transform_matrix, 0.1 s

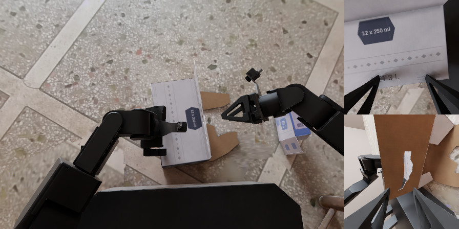R 373 -124 294, -10 82 -56, 8 -55 -83, 51. L 353 59 172, -1 -36 -93, -100 4 -1, 99. Camera 226 64 950, 23 -5 -97, -5 -100 4
right matrix: 0.992 0.080 -0.103 0.373 0.130 -0.553 0.823 -0.124 0.009 -0.829 -0.559 0.294; gripper: 0.051
left matrix: -0.041 -0.999 -0.007 0.353 -0.931 0.041 -0.363 0.059 0.363 -0.008 -0.932 0.172; gripper: 0.099

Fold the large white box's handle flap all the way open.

right matrix: 0.990 0.077 -0.120 0.381 0.142 -0.534 0.834 -0.162 0.001 -0.842 -0.539 0.283; gripper: 0.050
left matrix: -0.030 -0.999 -0.014 0.350 -0.938 0.033 -0.345 0.066 0.346 0.003 -0.938 0.166; gripper: 0.100
